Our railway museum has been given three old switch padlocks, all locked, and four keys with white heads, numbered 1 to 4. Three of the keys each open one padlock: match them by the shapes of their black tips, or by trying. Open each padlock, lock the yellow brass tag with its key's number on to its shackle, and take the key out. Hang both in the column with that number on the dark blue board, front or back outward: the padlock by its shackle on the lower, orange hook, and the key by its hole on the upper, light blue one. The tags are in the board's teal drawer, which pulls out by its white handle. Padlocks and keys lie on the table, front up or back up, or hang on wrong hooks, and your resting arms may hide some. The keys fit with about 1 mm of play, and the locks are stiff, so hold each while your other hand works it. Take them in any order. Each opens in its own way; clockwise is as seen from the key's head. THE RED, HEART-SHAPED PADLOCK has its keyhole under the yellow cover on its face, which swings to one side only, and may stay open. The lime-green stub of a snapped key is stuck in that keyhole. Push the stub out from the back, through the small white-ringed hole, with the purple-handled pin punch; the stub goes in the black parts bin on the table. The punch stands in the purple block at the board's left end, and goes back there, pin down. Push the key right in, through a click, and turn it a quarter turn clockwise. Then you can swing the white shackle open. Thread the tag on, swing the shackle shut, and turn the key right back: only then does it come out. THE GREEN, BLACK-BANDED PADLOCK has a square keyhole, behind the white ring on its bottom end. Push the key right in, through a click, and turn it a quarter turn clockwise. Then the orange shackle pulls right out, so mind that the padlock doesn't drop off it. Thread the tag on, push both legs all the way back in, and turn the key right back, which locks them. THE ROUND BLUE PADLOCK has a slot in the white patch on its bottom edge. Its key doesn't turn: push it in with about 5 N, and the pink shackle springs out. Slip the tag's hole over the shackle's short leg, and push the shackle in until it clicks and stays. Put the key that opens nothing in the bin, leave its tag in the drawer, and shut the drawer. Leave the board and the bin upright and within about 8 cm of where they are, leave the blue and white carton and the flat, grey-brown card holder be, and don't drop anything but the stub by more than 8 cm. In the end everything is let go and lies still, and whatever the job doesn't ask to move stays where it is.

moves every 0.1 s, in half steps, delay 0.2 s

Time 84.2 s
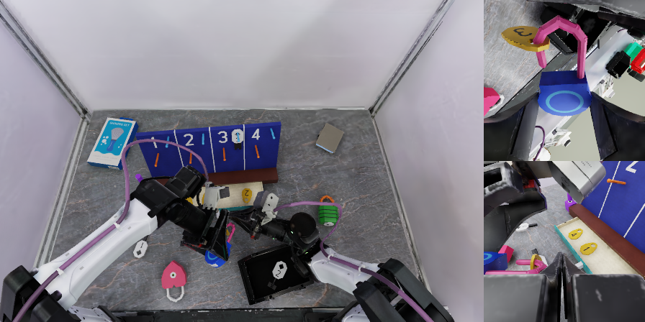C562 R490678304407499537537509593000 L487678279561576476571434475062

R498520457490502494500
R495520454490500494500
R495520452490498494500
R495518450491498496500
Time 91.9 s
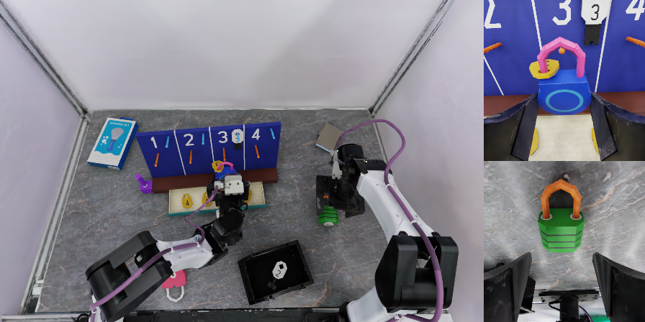C562 R570703314501600508600500493080 L489687338490503599599503509062

hold
hold
L502496500
R499520506 L504492507502502500490
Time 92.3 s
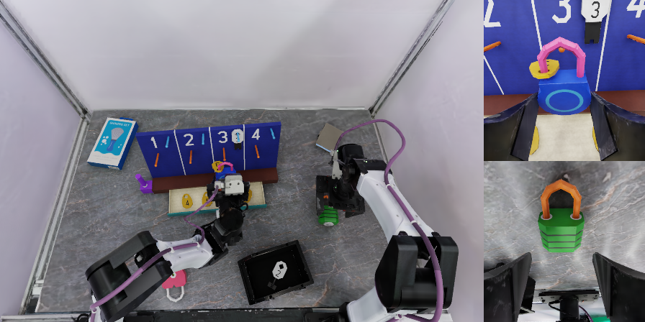C562 R570703314501600508600500493080 L489687338490504599599504509062

R501540512502502500500 L506490517502504500490
R500554510 L504494528
R500566502 L504500534
R501572494494502499500 L502512534
R500574492494502499500 L503524532
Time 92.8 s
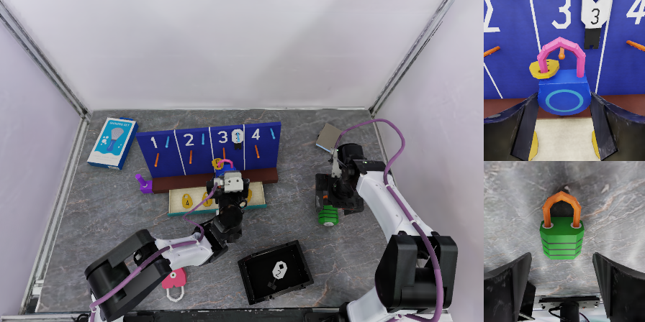C562 R570705316501599512600500493080 L489685341491503600600502509062

R500558492494502499500 L502530534
R500542492494502499500 L500530535
R500530492494502499500 L499530531499500504490
R499528488492502500500 L502528526
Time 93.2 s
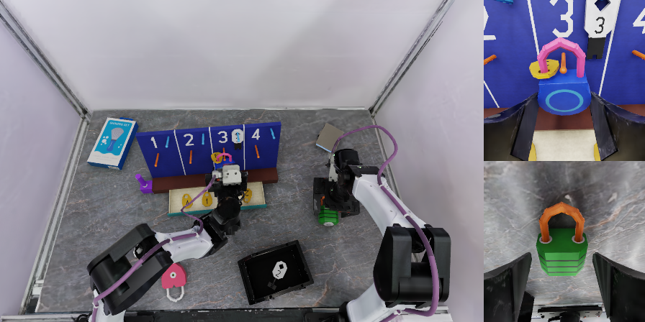C562 R570711317501599513600500493080 L488687347490503600600502509062

R501528485492502500500 L505524519
R500528484490502500500 L505524511
R500524484492502500500 L505526505
R501516487494502499500 L507526503
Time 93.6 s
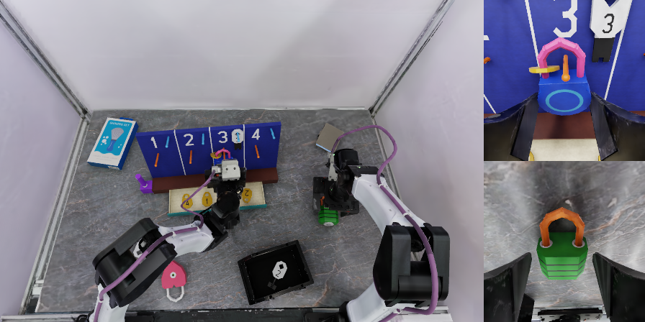C562 R570713317501599512600500493080 L487689349490503599599502510062

R501506494 L506530501
L506536501
L506538499
L506538499497502507490
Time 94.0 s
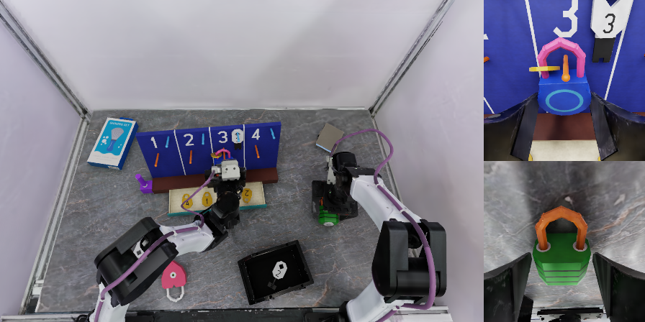C562 R570715315501600509600500492080 L488689349490502599599501510062

L506538499496502507490
L506538499496502507490
L506538499494504510490
L506538499494504510490
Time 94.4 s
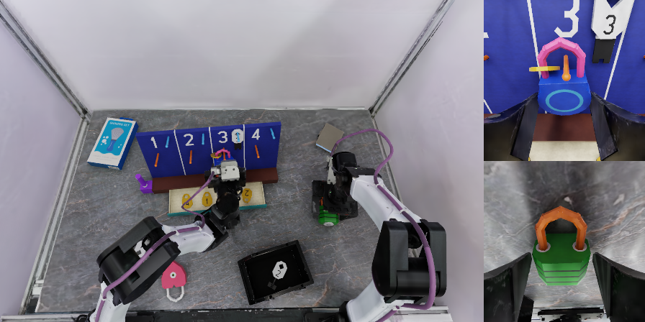C562 R570715315501600509600500492080 L488689349489501599599499511062

L504536499494502510490
L502532500494502510490
L499524502494502508490
L497518503495502505490
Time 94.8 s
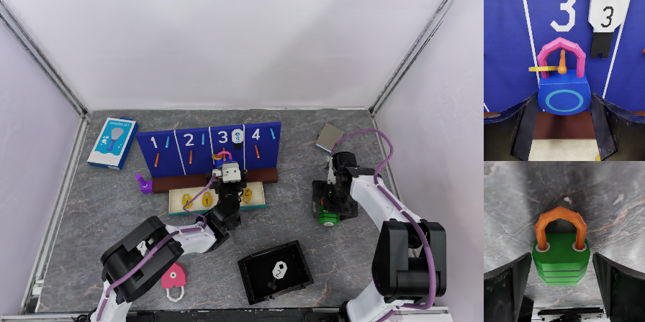C562 R571715315501600509600500492080 L489691349490501600600500510062

L495516503495500505490
L495514503495500505490
L495514503495500505490
L495514503495500505490
L495512503
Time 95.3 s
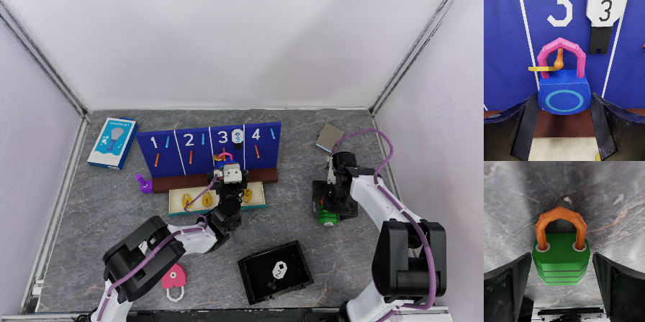C562 R571715315501600509600500492080 L489692349490501600600501510062

L495508503
L496504501
L494504501
L494504501
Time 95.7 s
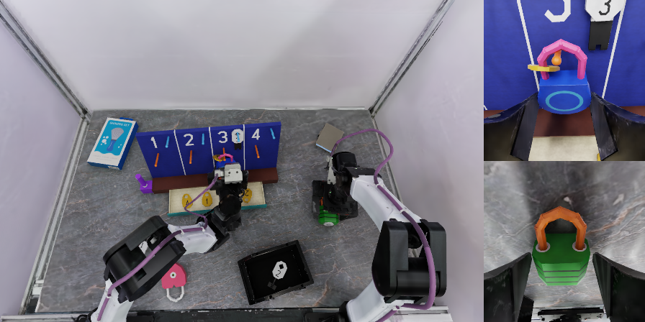C562 R571715315501600509600500492080 L489693349491502600600503509062

L496504501
L496504501
L495504503
L494504501
L496504501
L496504501
L496504501
L496504501499500502522
L494504501499500502522
L494504501498500500521
L501490496
L512474491506500492500
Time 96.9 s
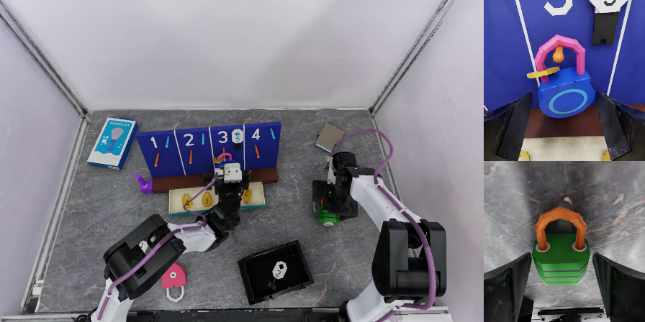C562 R571715315501600509600500492080 L486697351490506599599507510083

L514472489508500492500
L512474491508500492500
L510474491508500492500
L501476498506498492500
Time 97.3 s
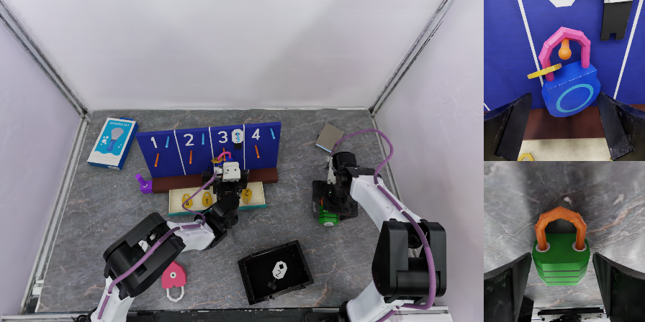C562 R571715315501600509600500492080 L488696350491505599599506508083

L496482499505496495500
L494486499
L494488501
L496490501
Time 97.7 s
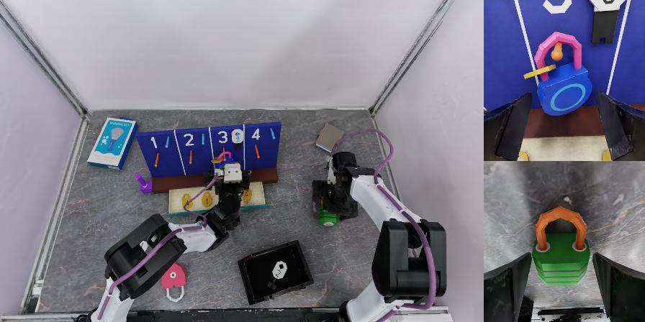C562 R571715315501600509600500492080 L488695350491503599599504509083

L498492500
L498494500
hold
hold
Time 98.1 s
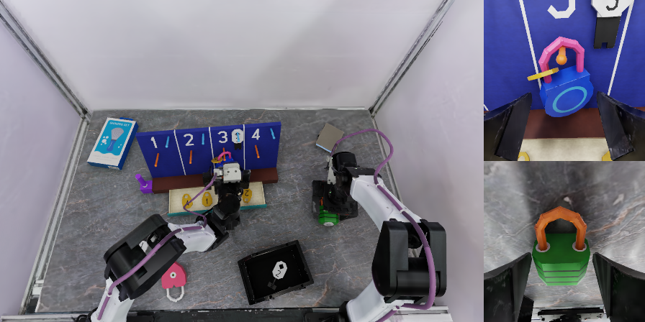C562 R571715315501600509600500492080 L488694350490503599599503510083

L500504500
L500504500
L500504500
L500504500
L500504500
L500504500
L500504500
L500504500
R500500502500500500460 L502498475
R500500500500500500460 L505492450
